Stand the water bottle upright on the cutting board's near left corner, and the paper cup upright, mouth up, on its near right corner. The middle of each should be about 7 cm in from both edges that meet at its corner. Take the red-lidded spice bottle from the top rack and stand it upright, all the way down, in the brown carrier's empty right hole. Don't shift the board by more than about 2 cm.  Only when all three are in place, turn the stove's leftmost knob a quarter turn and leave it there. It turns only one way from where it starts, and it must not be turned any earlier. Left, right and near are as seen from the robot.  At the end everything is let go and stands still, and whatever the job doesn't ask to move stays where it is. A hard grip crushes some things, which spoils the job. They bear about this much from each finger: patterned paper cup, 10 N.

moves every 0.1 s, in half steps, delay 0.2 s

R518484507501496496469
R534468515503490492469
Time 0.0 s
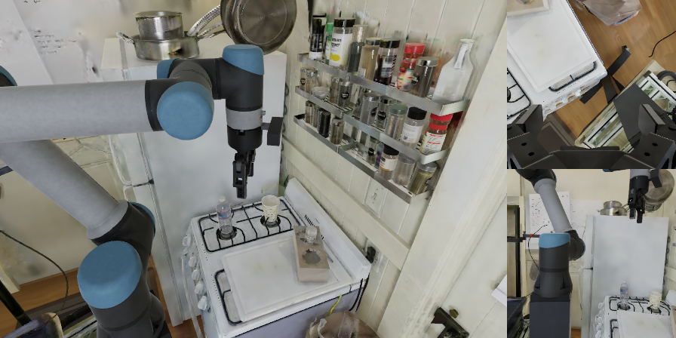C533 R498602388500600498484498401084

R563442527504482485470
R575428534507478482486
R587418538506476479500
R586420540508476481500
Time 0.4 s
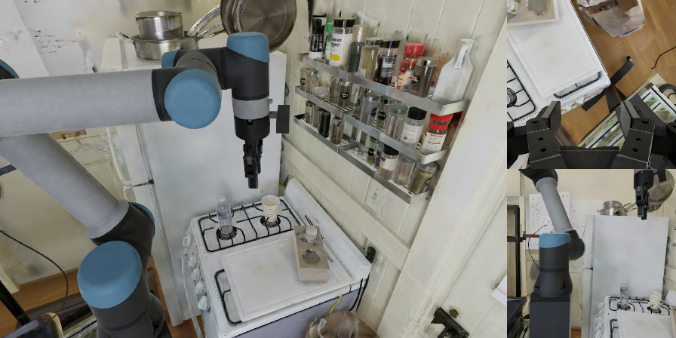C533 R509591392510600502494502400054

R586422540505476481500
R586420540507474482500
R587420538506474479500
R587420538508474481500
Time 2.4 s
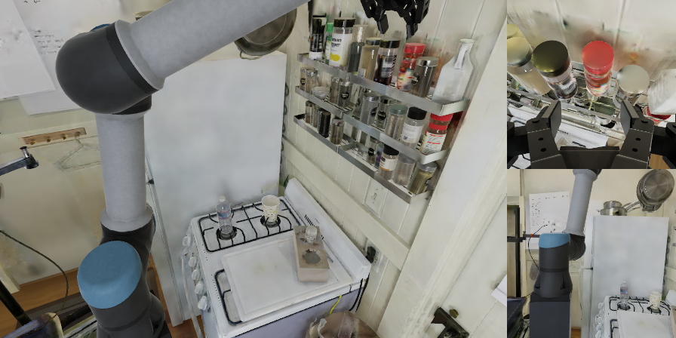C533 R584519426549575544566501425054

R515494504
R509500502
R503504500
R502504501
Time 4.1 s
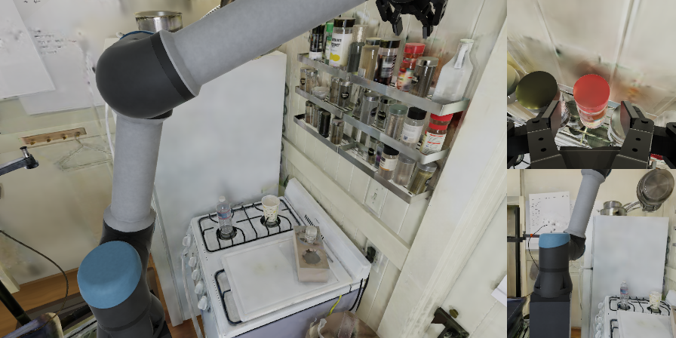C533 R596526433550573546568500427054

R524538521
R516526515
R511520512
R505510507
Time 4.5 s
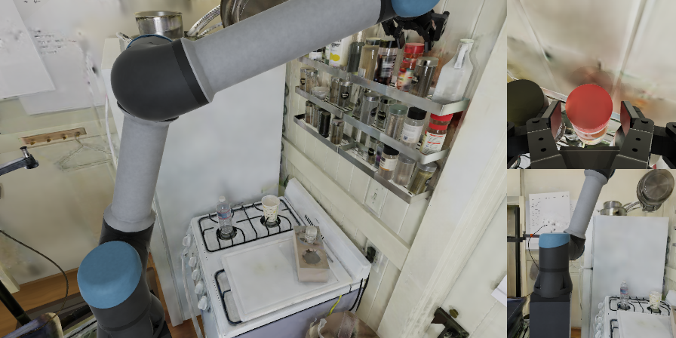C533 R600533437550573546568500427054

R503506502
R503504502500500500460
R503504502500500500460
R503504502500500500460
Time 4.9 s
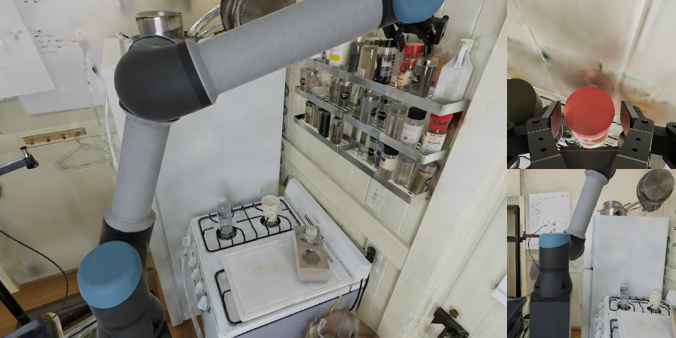C533 R601533437550573547568500427046

R502504501502500501460
R502504501502500501460
R500504500500500500460
R500504500
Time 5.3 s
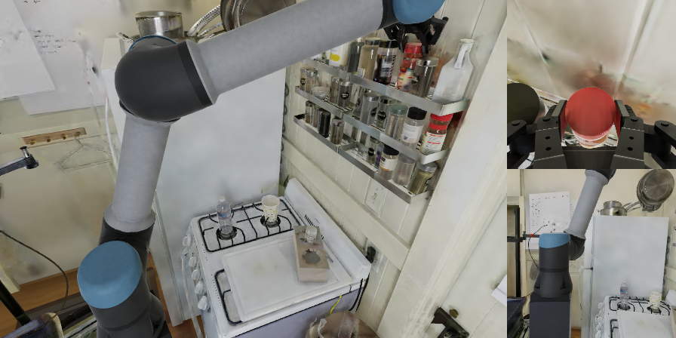C533 R601533438550573547568500427041

R500504500
R500504500
R500504500
R500504500
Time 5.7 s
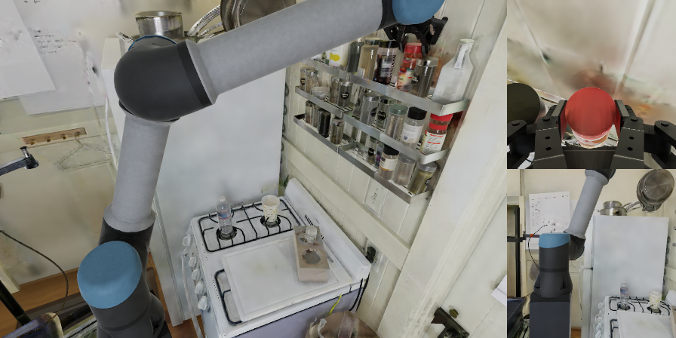C533 R601533438550573547568500427041

R500504500
R500504500
R500504500
R500504500
R498490499
R498474499
R488450496
R479436491
R448444479
R424460470
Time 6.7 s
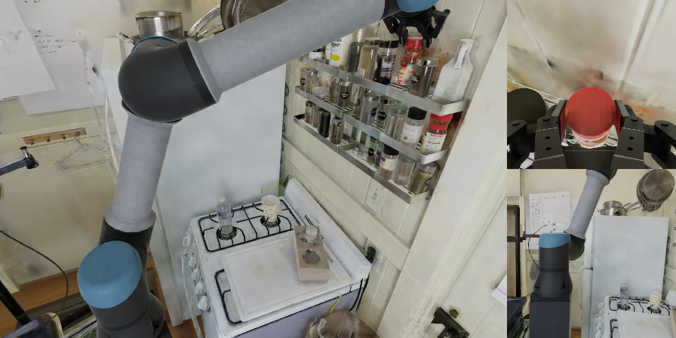C533 R599527437549573547568500427041

R402480463
R397486462
R390506458
R386516458
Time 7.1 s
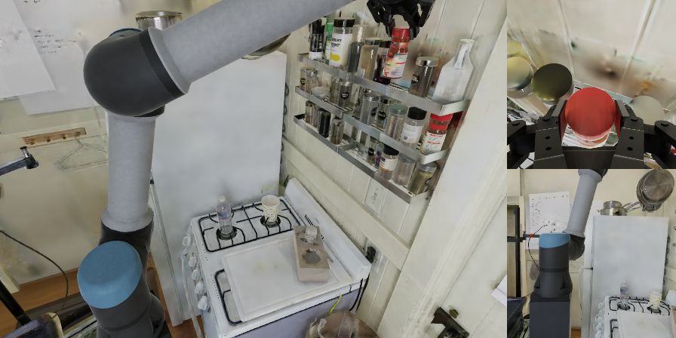C533 R582524431549574546568500427041

R400552462500500500490
R420574469499502502490
R447604480498502503490
R460610486496504502490
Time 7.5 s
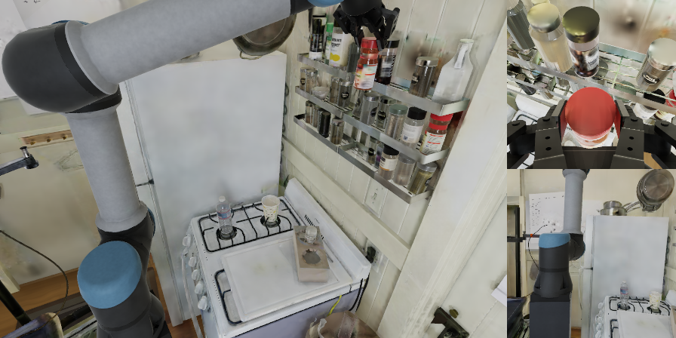C533 R566533425548575546568501427041

R470618489496504502490
R470616489496504502490
R470616489498502503490
R469616491498502503490
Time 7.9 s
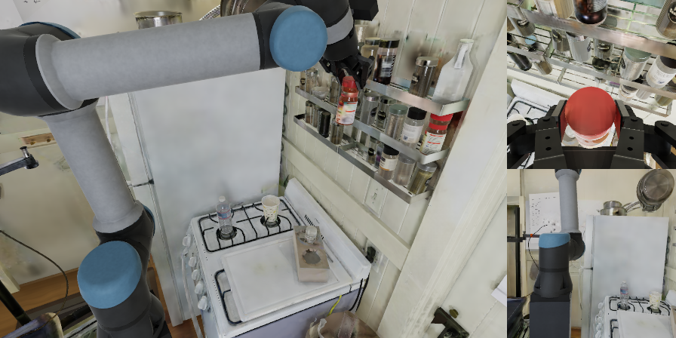C533 R560559422547577542566501425041

R469618491498504503490
R470618489495504503490
R470618489495504503490
R472616490496502502490
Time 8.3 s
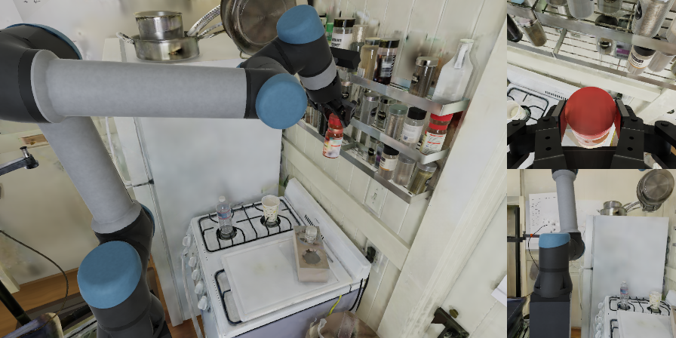C533 R555579421546580540565501424041

R471618492498504503490
R472618490498504503490
R472620490496504505490
R473620492496502505490
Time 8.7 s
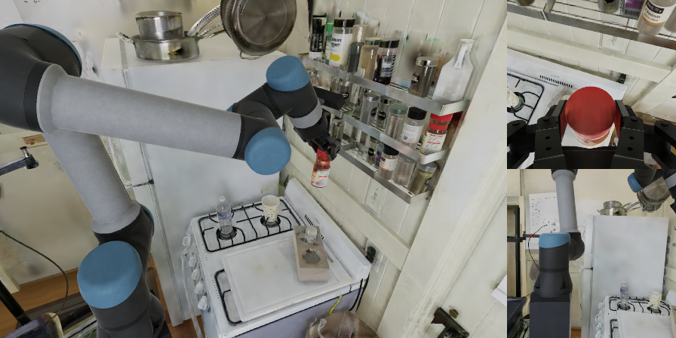C533 R550602419544582537563501422041

R473622492496502505490
R473622492498504503490
R473622492496504502490
R473622492496504505490
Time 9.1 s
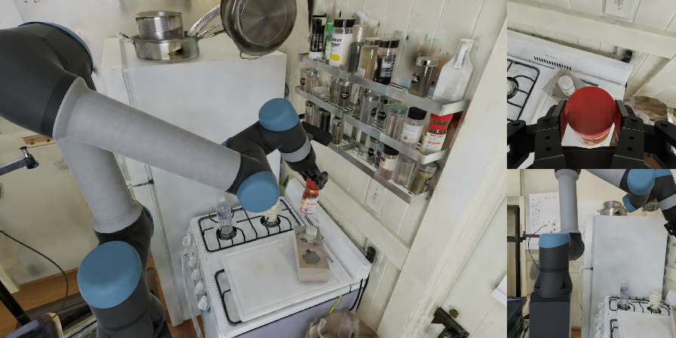C533 R545625417542584534562501421041

R473622492496502505490
R473622492496504505490
R473622492496504502490
R473624492496504505490
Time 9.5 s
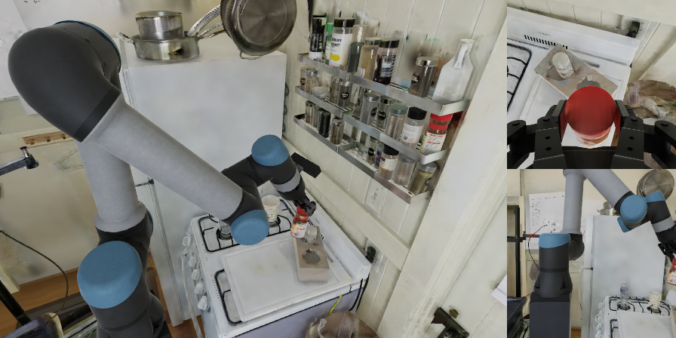C533 R539648415540586531560501420041

R478606493
R482590493498502503490
R488558496
R492540497
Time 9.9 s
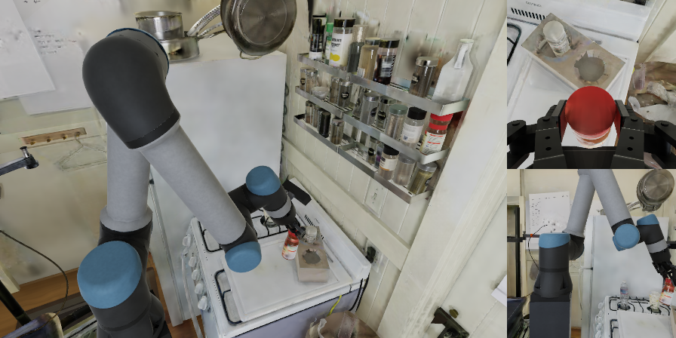C533 R535668414538588528558501419041

R498514499
R500504500
R502496501
R502496501
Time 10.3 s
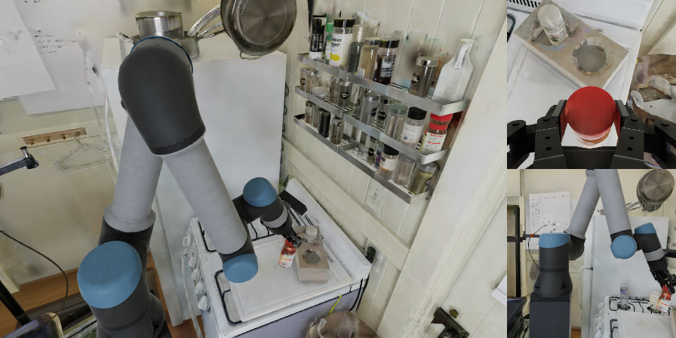C533 R534674413538588527558500419041

R504496501
R503498500
hold
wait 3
R517504514502500497490
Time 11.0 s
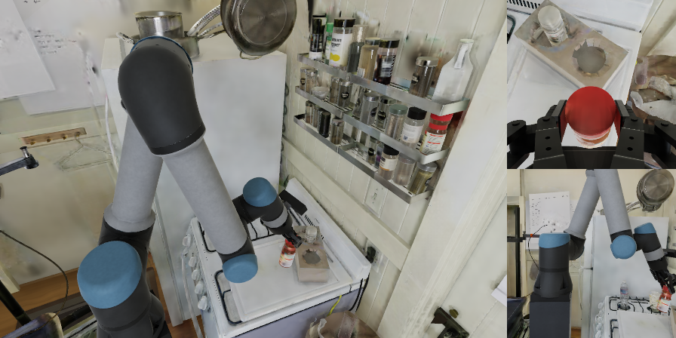C533 R534673413539588528558500419041

R534508525506500492490
R561514546510500485490
R572518554512500482490
R583522563515500478490
R581522562516500480490
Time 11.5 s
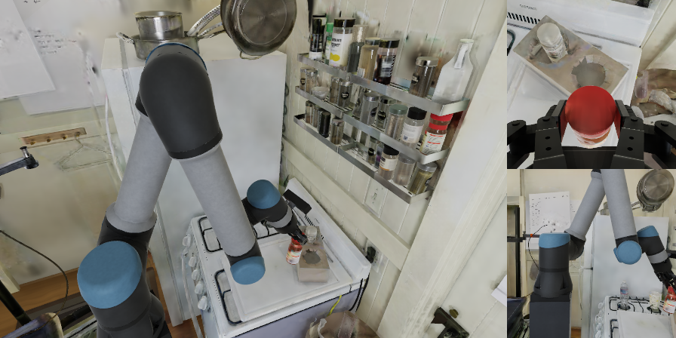C533 R545676421547582533558500419041

R569534552514500483490
R553546542510500487490
R527556524505500494490
R513556513
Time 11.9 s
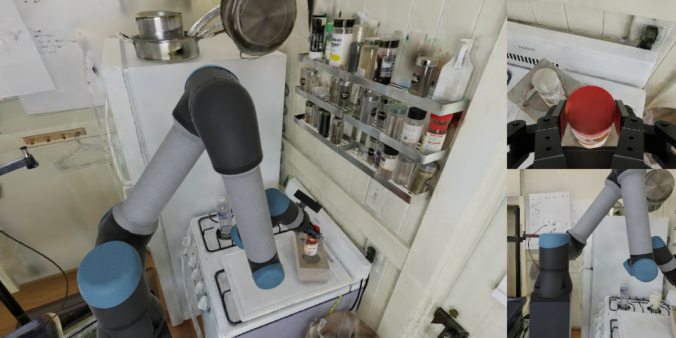C533 R556681429554574539558500419041

R500558503
R500560503
R499568502
R499574502
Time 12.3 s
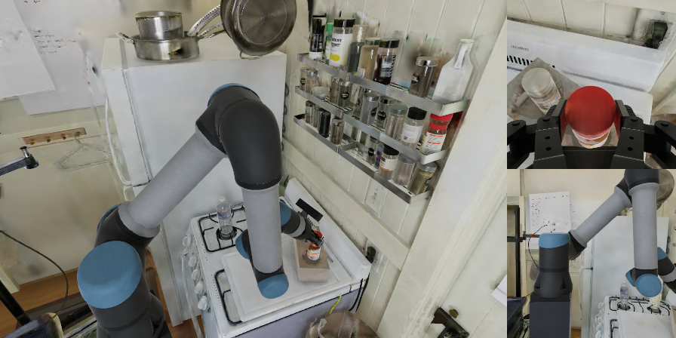C533 R558691431555573539558500419041

R499570502
R499558502
R499540502
R499528502
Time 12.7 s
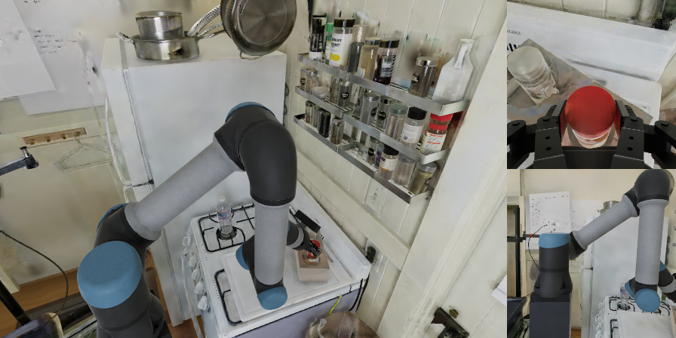C533 R558702431555573539558500419041

R499514502
R499508502
R499504502500500500516
R499504502500500500516
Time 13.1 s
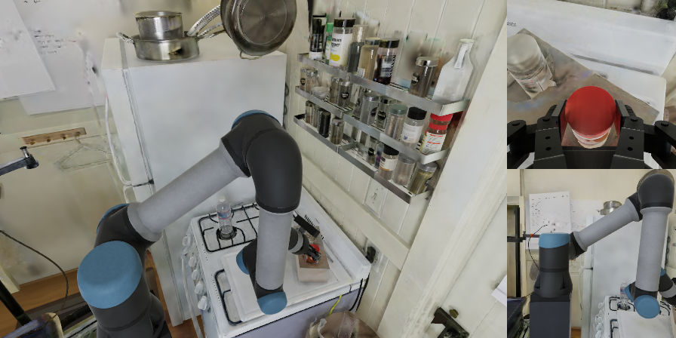C533 R558706431555573539558500419041

R498502499500500500516
R498500499500502500511
hold
hold
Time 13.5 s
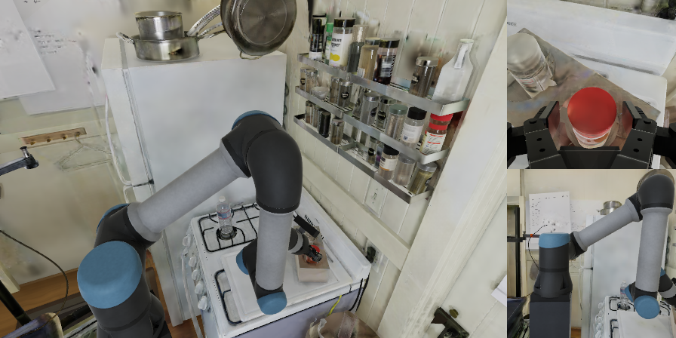C533 R558706431555573539558500418057

hold
hold
R494482495
R489462491
R476432489
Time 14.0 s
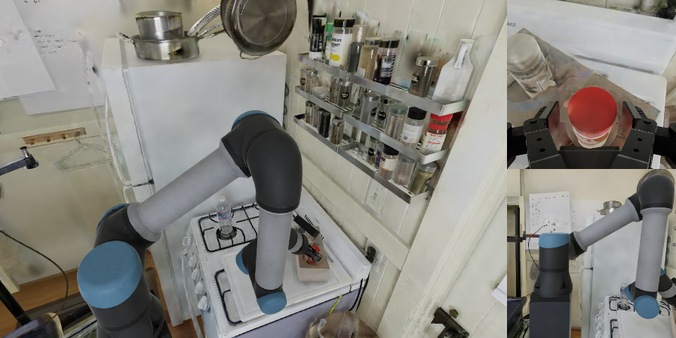C533 R557705431556573539557500418057

R467414489
R441416510499500502500
R425430530496500505500
R406458553495500506500
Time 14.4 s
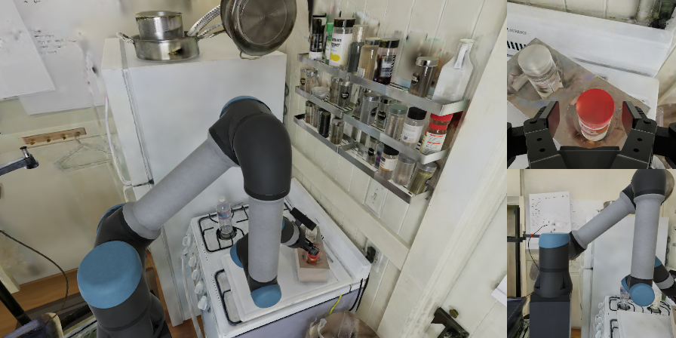C533 R551692429555574539557500418057

R402472562494500508500
R398484570495502509500
R398484570495502509500
R398486570495502509500
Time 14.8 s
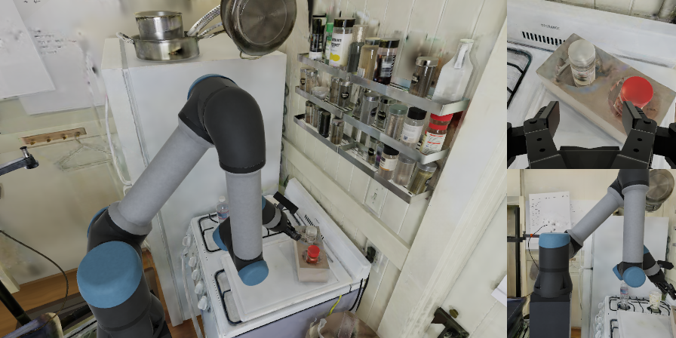C533 R534687440551578536557500418057

R397484569494500508500
R398484570494502508500
R398482570495502506500
R399484573495502506500
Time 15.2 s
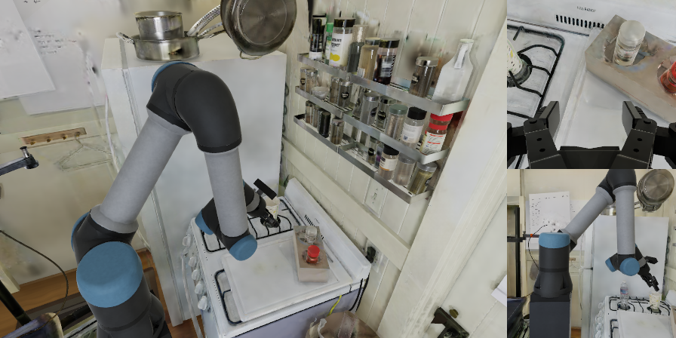C533 R515685452547582533557500418057

R399482573495500506500
R402482572497500508500
R400480571497502508500
R400482571495502509500
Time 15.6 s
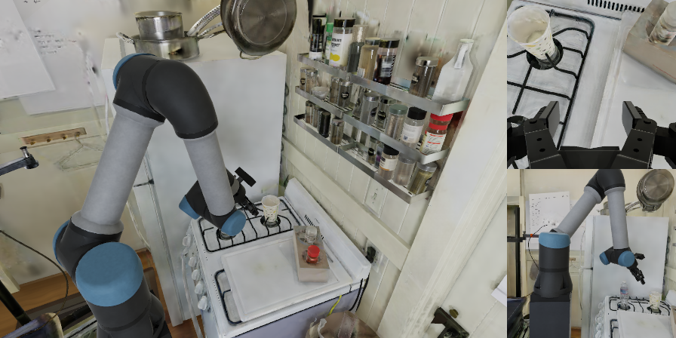C533 R496683465543585529556500417057

R399482573494502508500
R400482574495500506500
R399480573495502506500
R413482564498502506500
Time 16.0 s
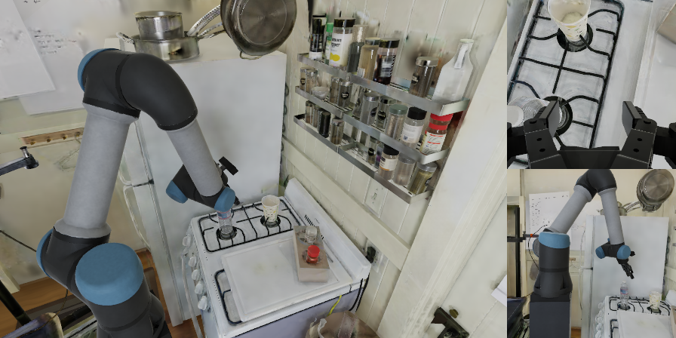C533 R478681478539589525555500417057

R426484554498502506500
R450488537
R464490525498500503500
R484494513
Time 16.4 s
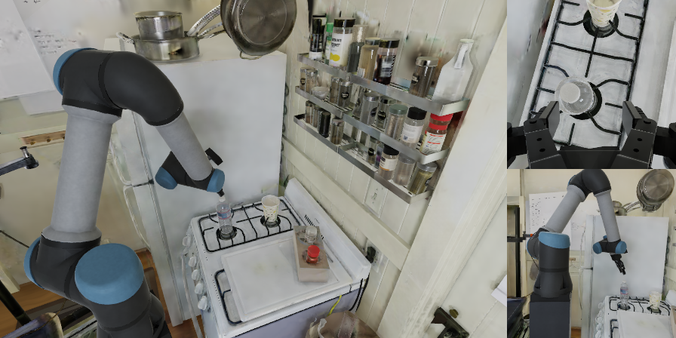C533 R463678488536590523555500416057

R494496508
R500496503
R500496503
R500496503
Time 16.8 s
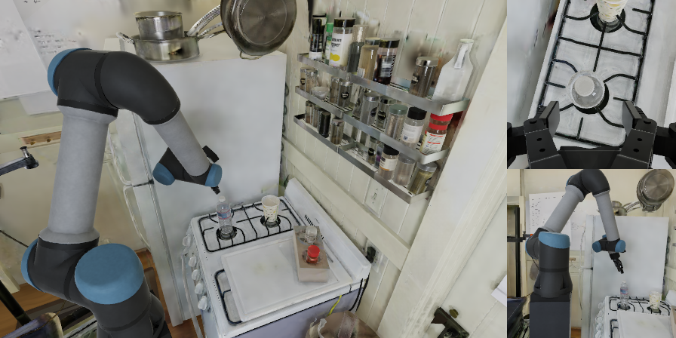C533 R461678489535591523555500416057

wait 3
R505514507
R507530513
R515554522
R520566526
R523570523
R521564519
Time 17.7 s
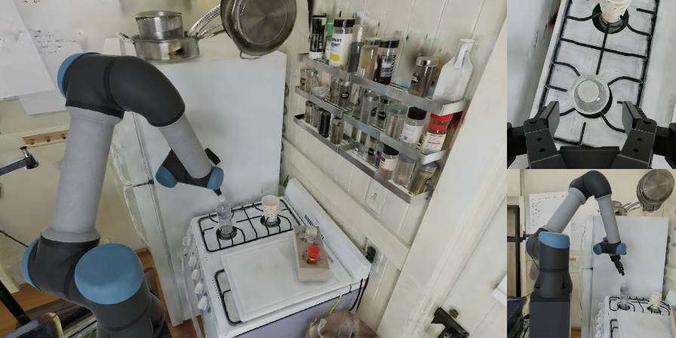C533 R464685493535591523555500416057

R518552512
R515542510
R512528504
R508520503
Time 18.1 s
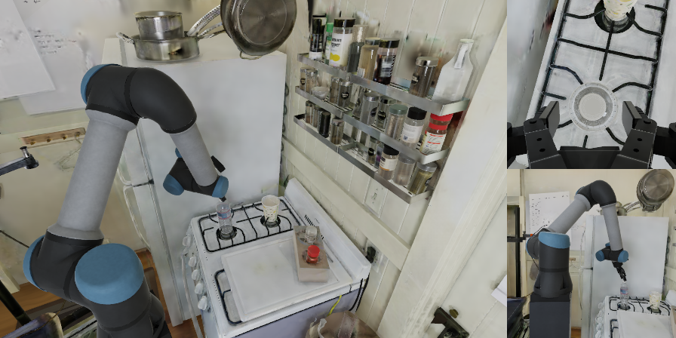C533 R467695496535591523555500416057

R504512501
R503508500
R501504498500500500460
R501504498500500500460
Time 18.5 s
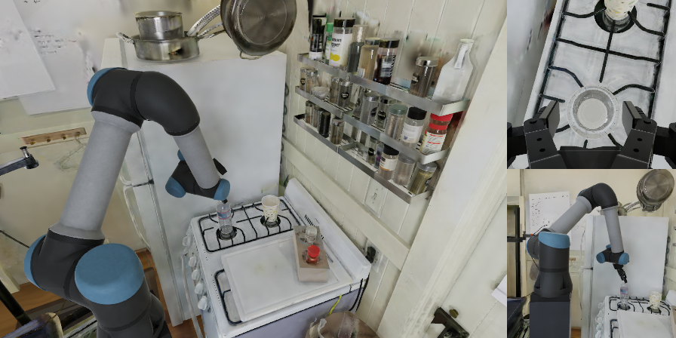C533 R468697496535591523555500416057

R500504500500500500460
R501504498500500500460
R500502500500500500475
R500502497500500500475
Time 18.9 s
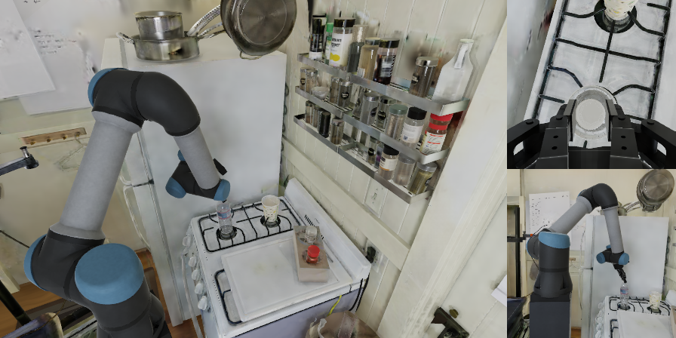C533 R468697496535591523555500416025

R498502499500500500475
hold
hold
hold
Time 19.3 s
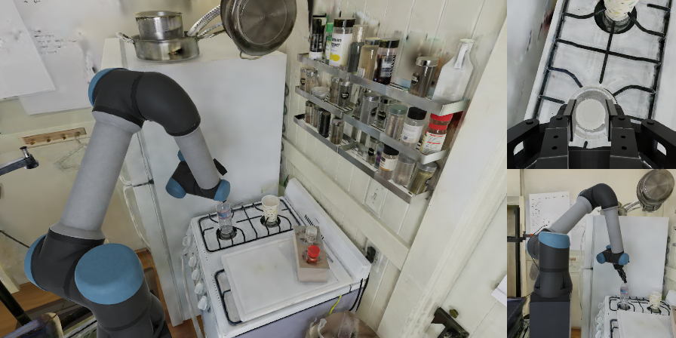C533 R468697496535591523555500416025

R498486499
R498470499
R498444499
R500428500
R501414496
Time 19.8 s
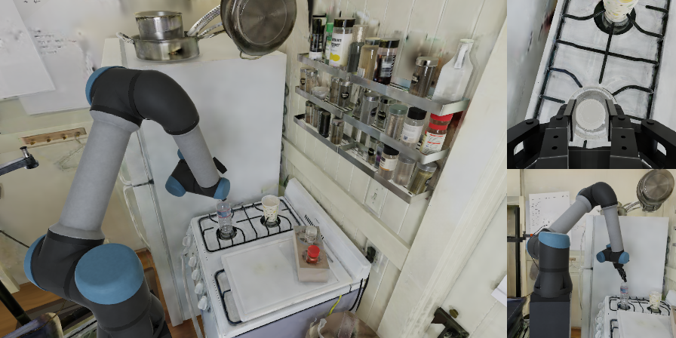C533 R468692496535591523555500416025

R503412492
R514422463
R525432440500500500490
R537462409
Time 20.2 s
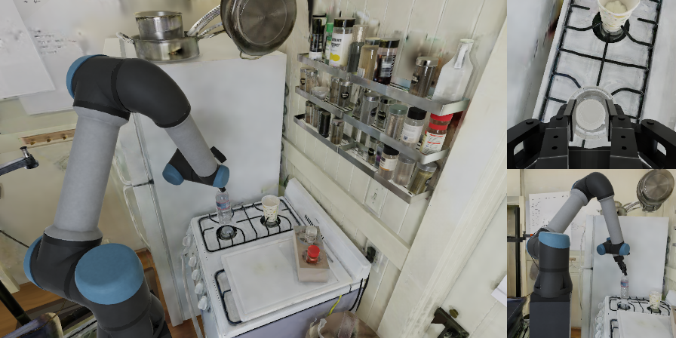C533 R468679494535591523555500416025

R542482398499500502490
R546500388
R546498388
R544498390502500501490
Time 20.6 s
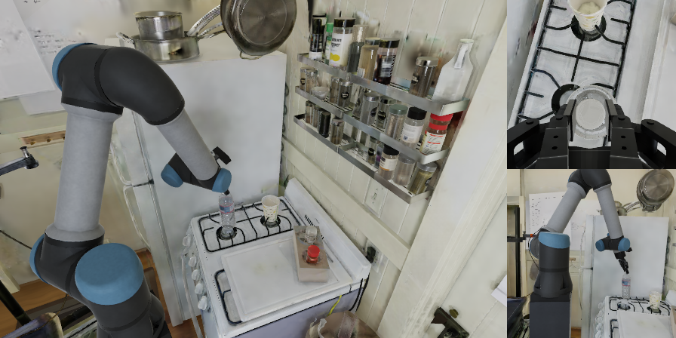C533 R476676473534592522555499416025

R546498388
R544498390500500503490
R546498388
R539498403
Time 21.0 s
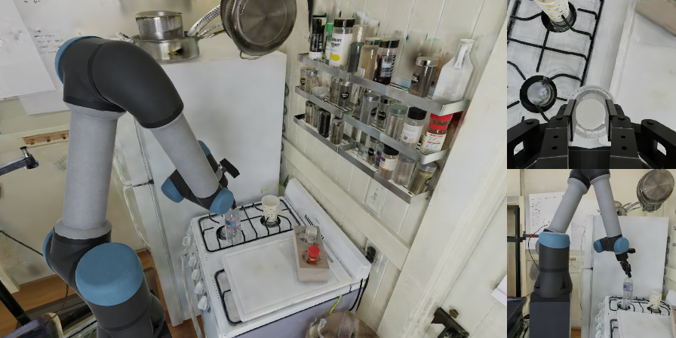C533 R483676455533592522555500416025

R535498418500500500490
R522498446
R517496462
R507496485
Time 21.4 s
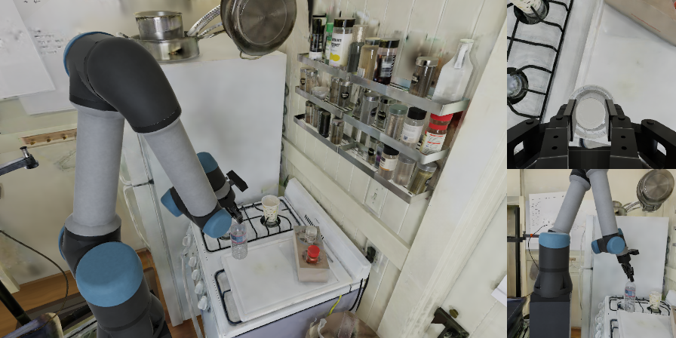C533 R490677439532593521555500416025

R505494494
R502494501
R502494501
R502496501
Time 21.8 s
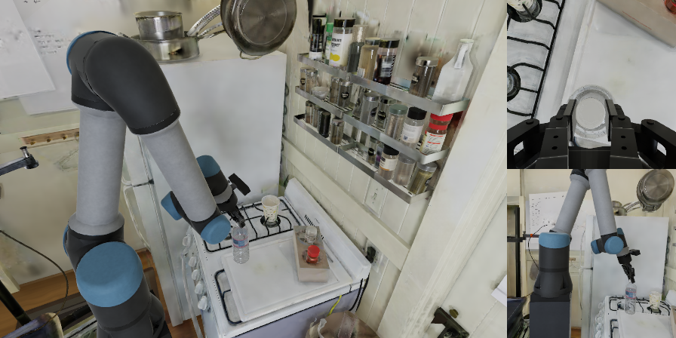C533 R490677437532592521555500416025

R502496501
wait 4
R498506499
R498514499
R498524499
R498532499
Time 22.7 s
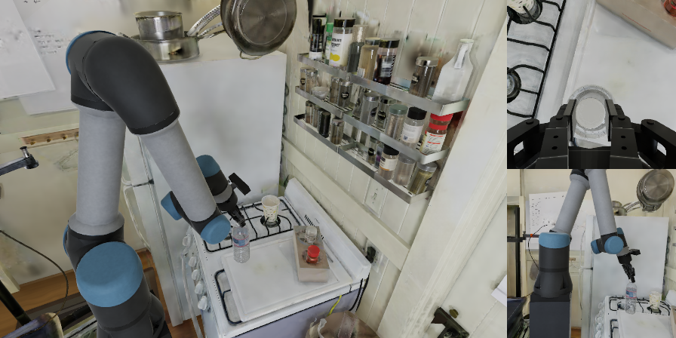C533 R490678438532592521555500416025

R498532499
R498528499
R498518499
R498514499
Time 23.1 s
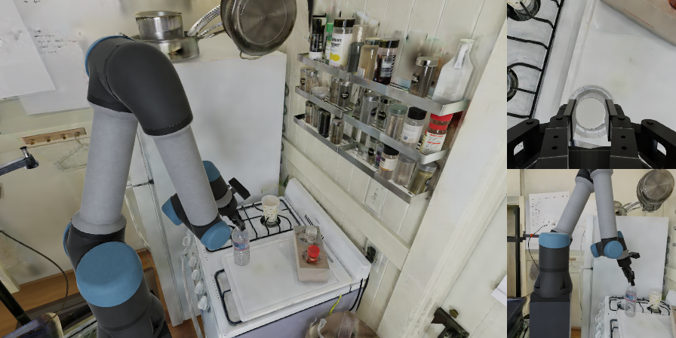C533 R490682438532592521555500416025

R498508499
R498506499
R498504499499500502520
R498504499499500502520
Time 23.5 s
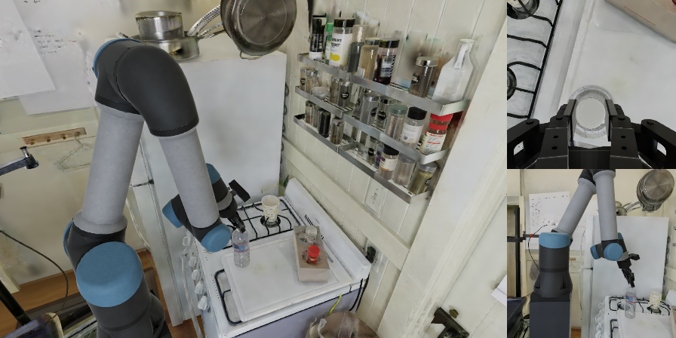C533 R490683437532592521555500416025

R500502500500500500520
R502500501500500500512
hold
hold
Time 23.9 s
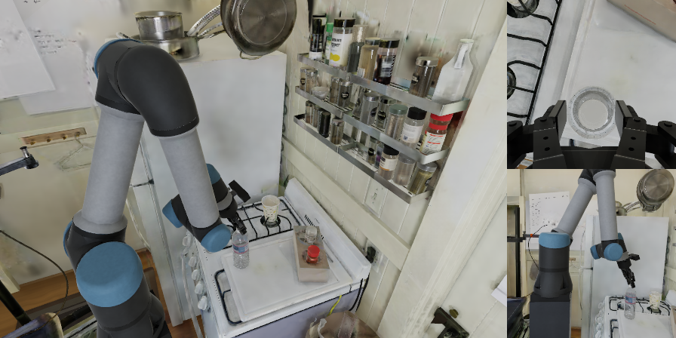C533 R490684437532592521555500416045

hold
hold
R500480500500500500540
R500458500500500500540
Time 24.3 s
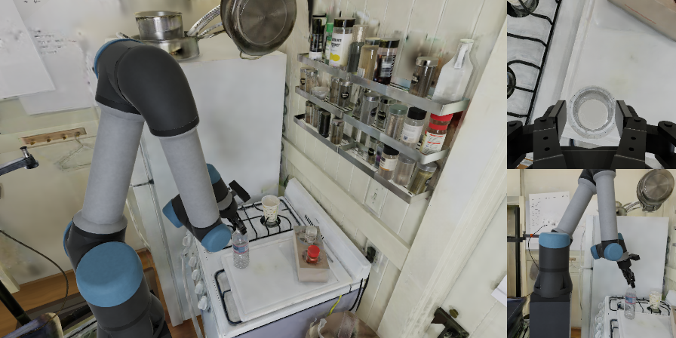C533 R490684437532592521555500416045

R504432527500500500539
R510424552500500500527
R516444592501500498514
R519472615
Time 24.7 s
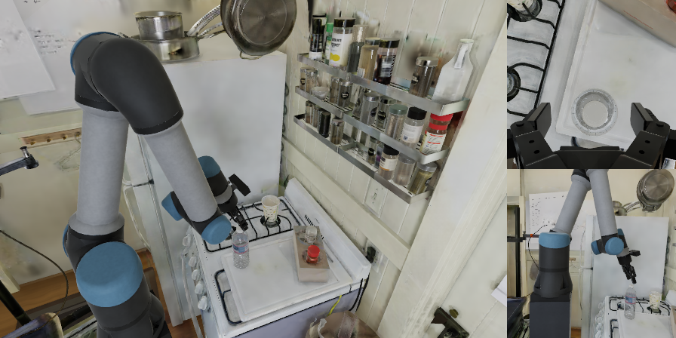C533 R491673443532593521555500416084

R521498631501502496500
R523506631501506496500
R522522627504512488500
R521534624507516482500
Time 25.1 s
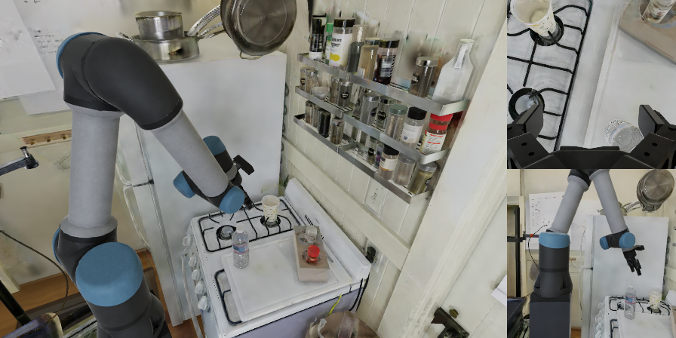C533 R495671463534592521554500416085

R519552615511520473500
R519560607512524469500
R517568595513526467500
R516566589512528466500
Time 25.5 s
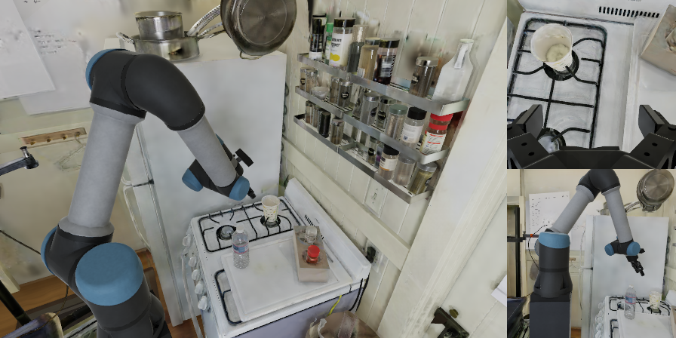C533 R499680487552583521541498409085

R515568584512528466500
R515566584512528466500
R512558571512522472500
R511550560510518475500
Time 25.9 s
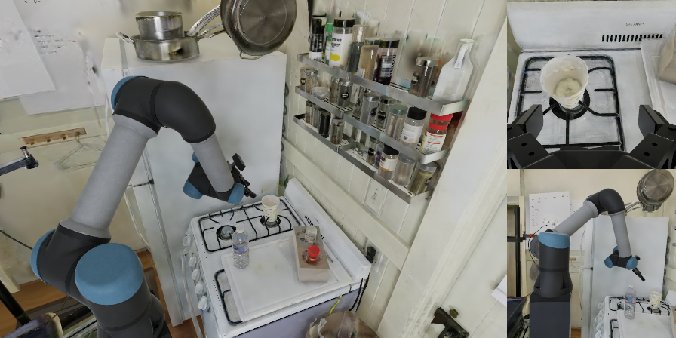C533 R502691501570570517526497403085

R507536539507512485500
R505526529504510488500
R500512513501504496500
R498506506
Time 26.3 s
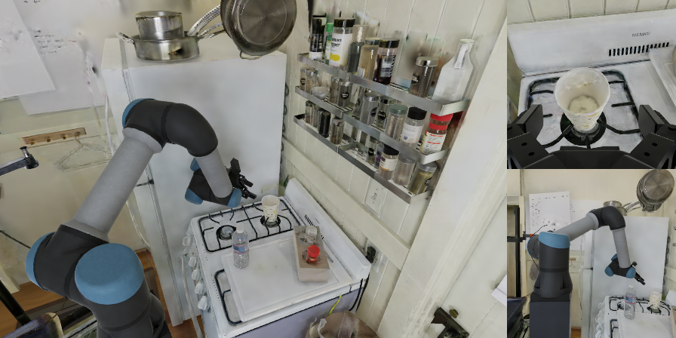C533 R504698509579560513517500401085

hold
hold
hold
R508518503501500498500
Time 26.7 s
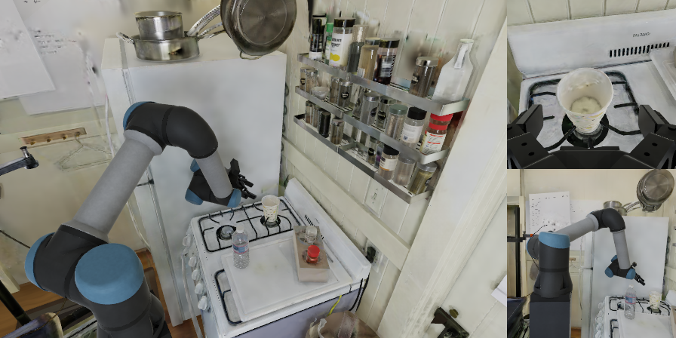C533 R504698510580559513516500401085

R515536507501500496500
R527564511501500493500
R534578512502500491500
R540590514502502491500
R540590514502502491500
